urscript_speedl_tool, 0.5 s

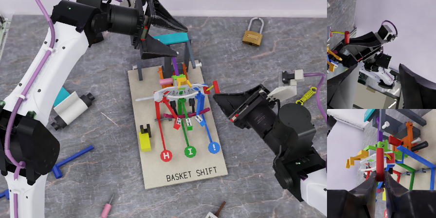R 129 668 343, -48 19 86, 55 83 13, 11. L 21 565 429, 94 34 5, 31 -91 29, 60. Camera 868, -1 91 42, 100 1 0

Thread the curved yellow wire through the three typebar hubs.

speedl(in_tool([-0.016, 0.017, 0.008, 0.12, -0.01, 0.26]), a=5) # right
rq_move(255) # right
speedl(in_tool([0.000, 0.000, 0.000, 0.00, 0.00, 0.00]), a=5) # left
rq_move(83) # left
